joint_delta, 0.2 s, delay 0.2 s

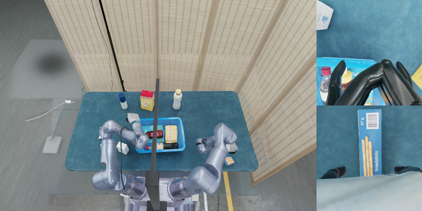R joints 62 -77 -1 -96 48 82 -20, 307 -467 77, 24 9 -97, 33 -94 0, 86, tips -17 77 134, -25 149 142, -29 79 91, -40 82 72, -55 80 61. L joints -80 -88 -22 -98 -25 94 71, 449 195 142, 3 1 -100, 99 16 3, 92, tips 20 75 136, 32 153 138, 32 78 86, 43 81 68, 57 78 58. Camera -175 -21 1325, 56 3 -83, 3 -100 -1

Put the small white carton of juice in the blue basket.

R500500500500500500500497t500500500i500500500 L606556551422607476426509
